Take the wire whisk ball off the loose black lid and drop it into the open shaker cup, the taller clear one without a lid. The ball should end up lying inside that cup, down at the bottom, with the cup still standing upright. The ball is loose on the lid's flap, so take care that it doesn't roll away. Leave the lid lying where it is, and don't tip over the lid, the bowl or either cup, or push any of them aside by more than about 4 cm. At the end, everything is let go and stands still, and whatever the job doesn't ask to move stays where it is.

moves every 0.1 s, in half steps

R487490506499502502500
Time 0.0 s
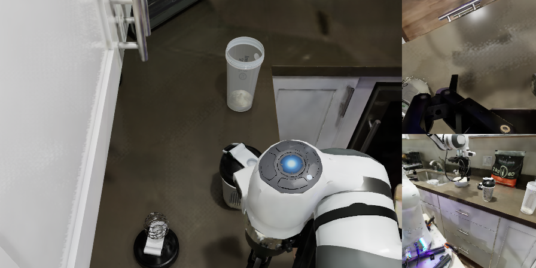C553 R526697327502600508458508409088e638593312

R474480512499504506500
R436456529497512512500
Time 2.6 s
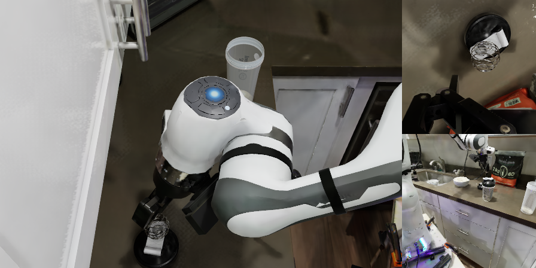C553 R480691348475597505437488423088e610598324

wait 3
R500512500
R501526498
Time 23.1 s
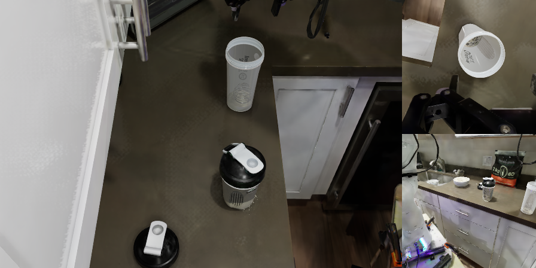C553 R527657445488599504405489472088e611605349

R508498510
R508498510
R508498510
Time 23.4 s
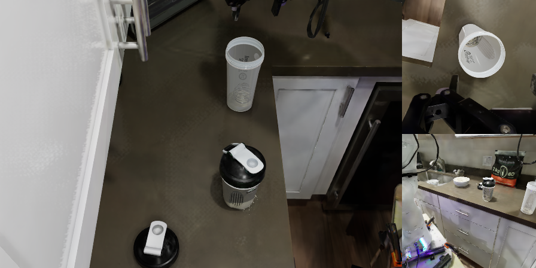C553 R527657445488599504405489472088e611605349

R508498510
R504498512
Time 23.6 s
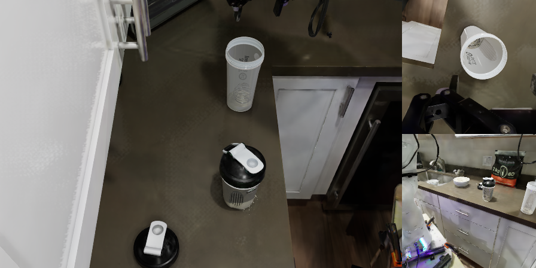C553 R528657444489599503404490473088e611605349

R499498513
R496500511
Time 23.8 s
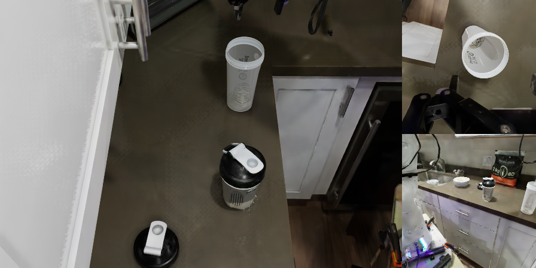C553 R529657445489599503404491473088e610605350

R496500507
hold
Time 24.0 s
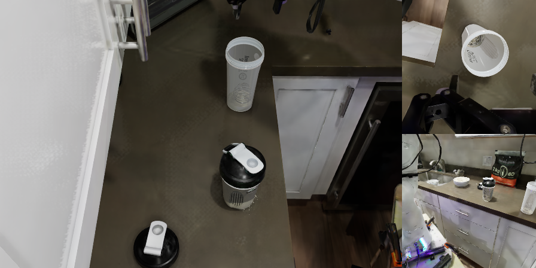C553 R528657446490599503404491472088e609606351

hold
R502498497
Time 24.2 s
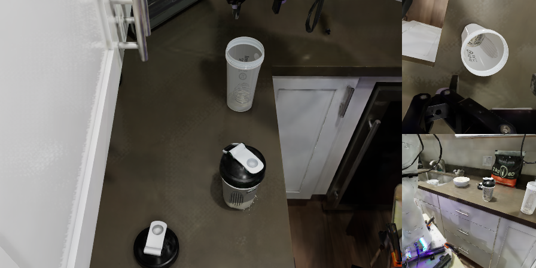C553 R528657446490599503404491472088e609606351

R502498497
R502498497
R502498497
R502500497
R502500497
R502500497
R502500497
R502500497
R502500497
R502500497
R502500497
R502500497
R502500497
R502502497
